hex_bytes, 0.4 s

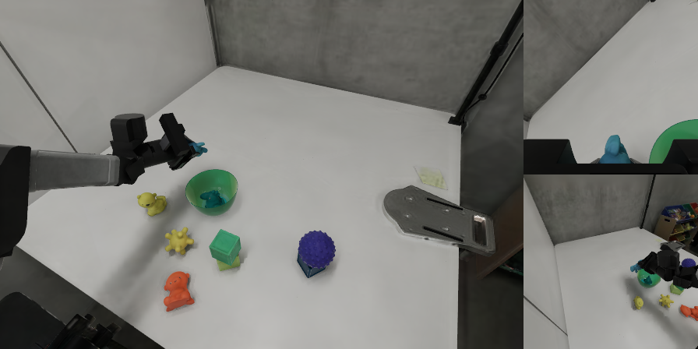R -209 487 574, 66 32 68, 44 57 -69, 30. Camera 668, -2 72 69, 100 3 0

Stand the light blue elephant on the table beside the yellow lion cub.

5AF7237B883075F468BBF
